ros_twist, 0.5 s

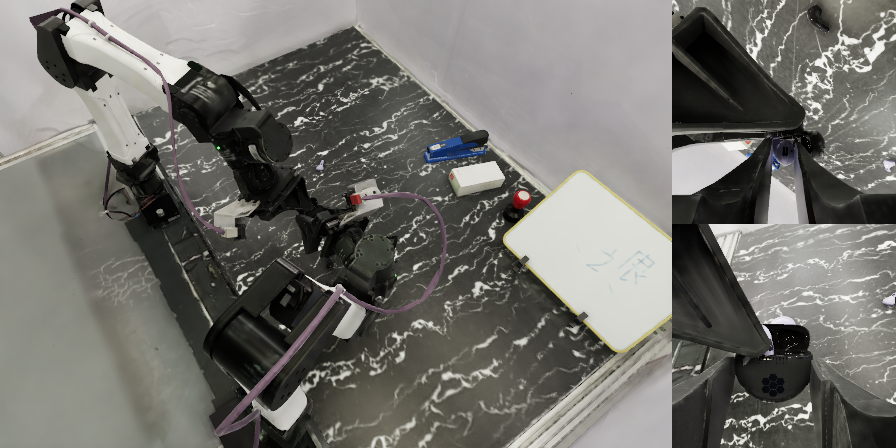R 233 -51 165, 3 100 3, 96 -2 -27, 50. L 215 -35 181, 21 -44 -87, -38 79 -48, 13. Camera 13 -445 831, 30 45 -84, 83 -56 0

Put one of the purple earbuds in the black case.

right_twist: {linear: {x: 0.004, y: 0.000, z: 0.000}, angular: {x: 0.00, y: 0.00, z: -0.02}}
right_gripper: {position: 0.007}
left_twist: {linear: {x: -0.006, y: -0.002, z: 0.000}, angular: {x: -0.01, y: 0.00, z: 0.00}}
left_gripper: {position: 0.025}
